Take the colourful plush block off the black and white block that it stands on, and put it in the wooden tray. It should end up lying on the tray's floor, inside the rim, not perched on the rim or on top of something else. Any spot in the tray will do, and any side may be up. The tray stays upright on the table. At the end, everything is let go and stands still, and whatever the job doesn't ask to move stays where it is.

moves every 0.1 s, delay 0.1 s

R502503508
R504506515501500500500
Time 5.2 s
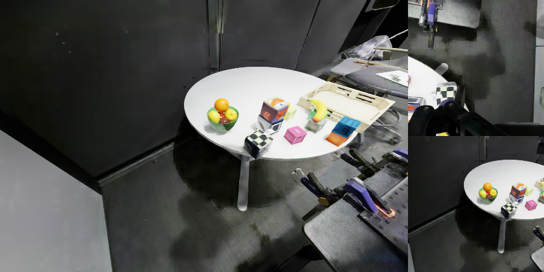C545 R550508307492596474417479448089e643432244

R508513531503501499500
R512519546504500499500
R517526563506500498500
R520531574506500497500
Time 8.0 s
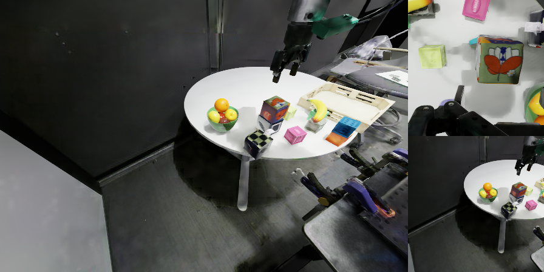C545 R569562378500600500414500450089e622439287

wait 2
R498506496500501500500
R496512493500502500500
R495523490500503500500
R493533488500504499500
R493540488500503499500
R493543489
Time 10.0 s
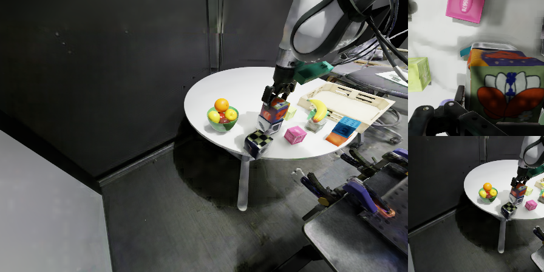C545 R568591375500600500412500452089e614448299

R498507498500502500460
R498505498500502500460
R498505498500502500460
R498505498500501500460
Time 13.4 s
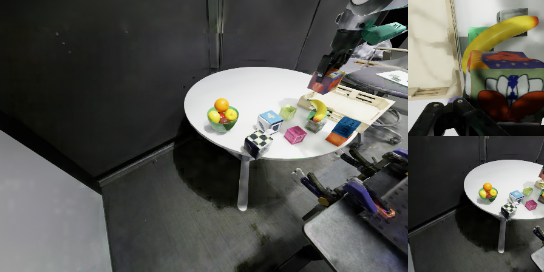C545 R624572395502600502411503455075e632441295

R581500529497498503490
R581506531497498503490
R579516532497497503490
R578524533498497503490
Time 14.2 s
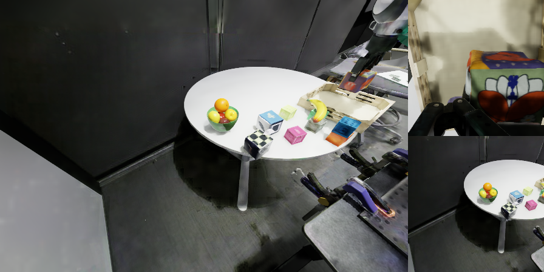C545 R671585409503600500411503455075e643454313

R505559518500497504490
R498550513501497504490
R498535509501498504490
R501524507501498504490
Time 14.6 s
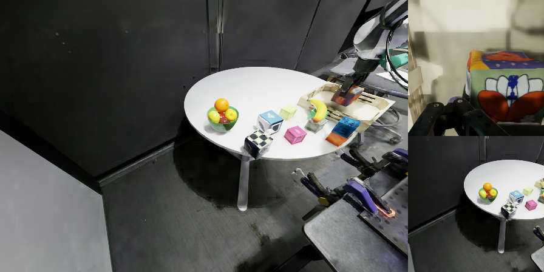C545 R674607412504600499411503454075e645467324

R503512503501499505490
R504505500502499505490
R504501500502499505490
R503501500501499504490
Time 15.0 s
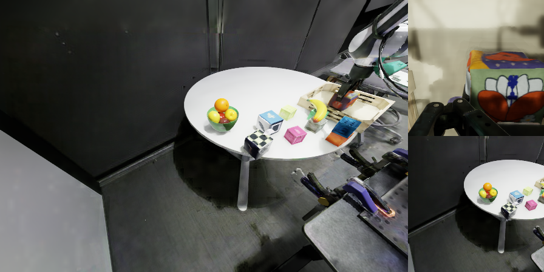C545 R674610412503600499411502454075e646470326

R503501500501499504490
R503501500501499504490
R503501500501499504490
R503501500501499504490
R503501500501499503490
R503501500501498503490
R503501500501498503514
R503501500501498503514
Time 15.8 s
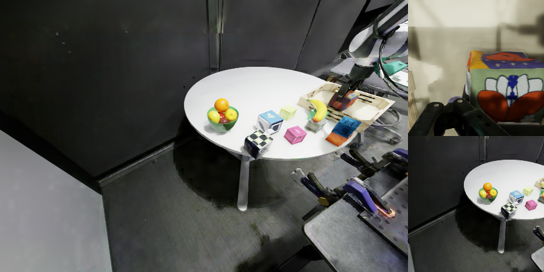C545 R674610412503600499411502454075e646470326

R503501500501499503514
R502501500501499503509
R500498500501499503500
R498496501
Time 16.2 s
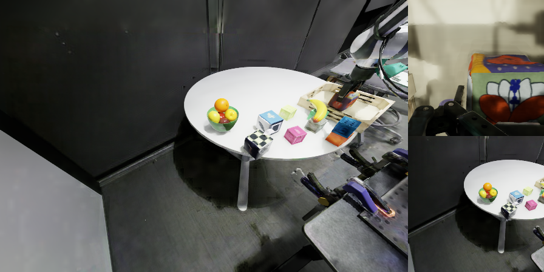C545 R676612412501600500411501453089e648471326

R497495501
R497494501
R497494501
R499495500
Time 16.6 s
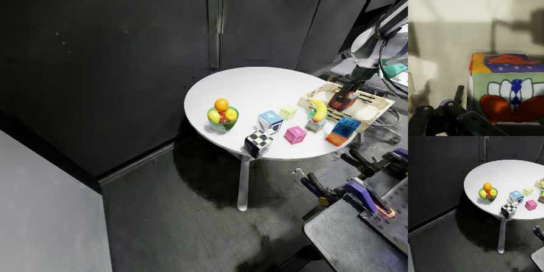C545 R675612413500600500412500453089e648471326

R499495498
R500488497
R500481497
R499465496
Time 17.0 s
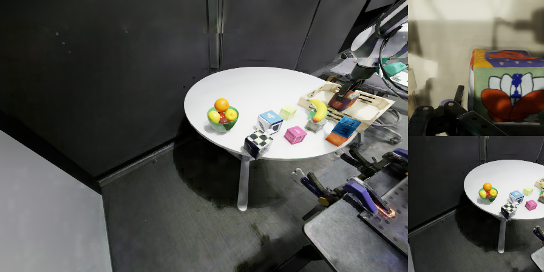C545 R675610414500600502412501453089e648469325

R499452494
R500444491
R501442489
R502453486497500498500
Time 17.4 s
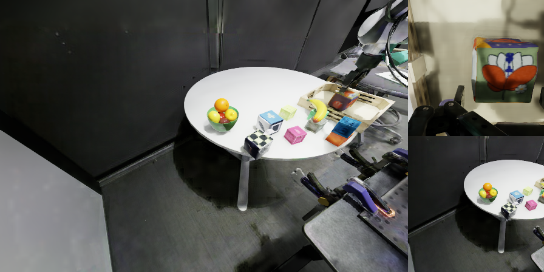C545 R674598416498600502412500453089e648464322

R503466485497500498500
R503483486497500497500
R504495487497500497500
R504502488497500496500
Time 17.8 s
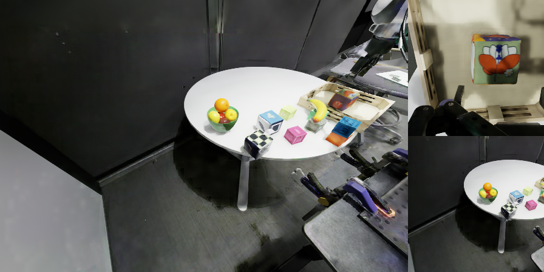C545 R674586415497600502411498454089e648458316

R504504489497500496500
R504503491497500496500
R505502492498500496500
R504501493498500497500
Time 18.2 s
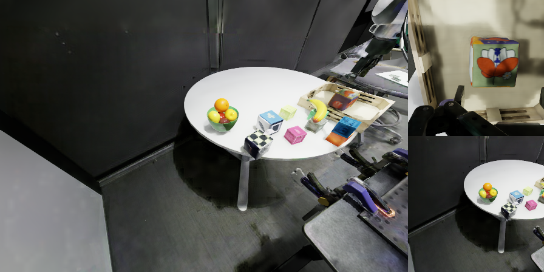C545 R674587414498600501412499453089e647458316

R502500495
R501499497
R500498499
hold
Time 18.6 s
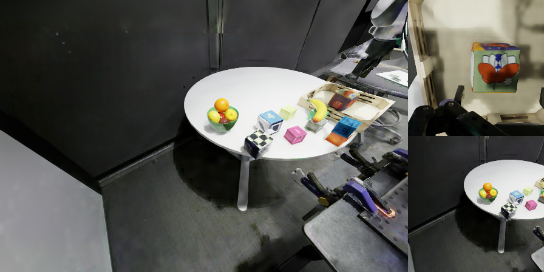C545 R675587413500600500412500453089e646458316

hold
hold
hold
hold
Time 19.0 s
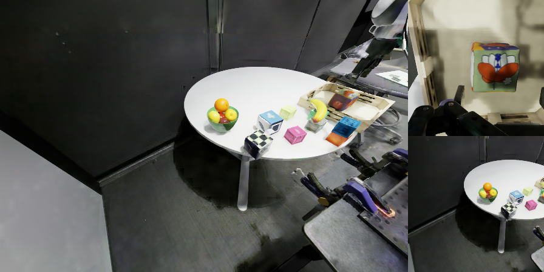C545 R675586412500600500412500453089e646457316

hold
hold
hold
hold
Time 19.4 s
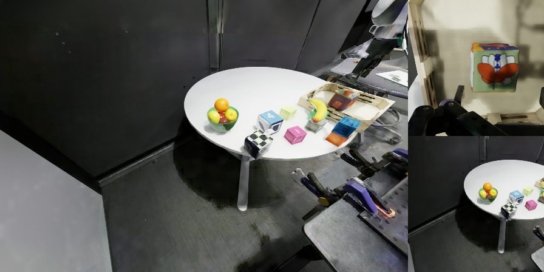C545 R675587412500600500412500453089e646457316

hold
hold
hold
hold
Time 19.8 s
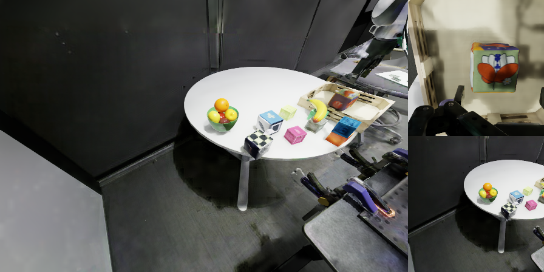C545 R675587412500600500412500453089e646457316

hold
hold
hold
hold
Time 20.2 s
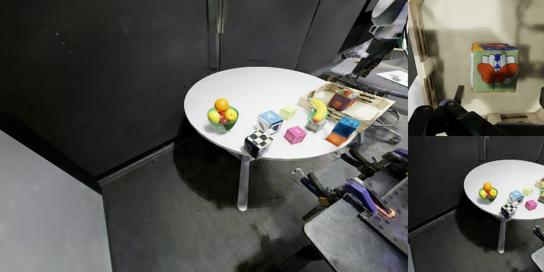C545 R675587412500600500412500453089e646457316

done
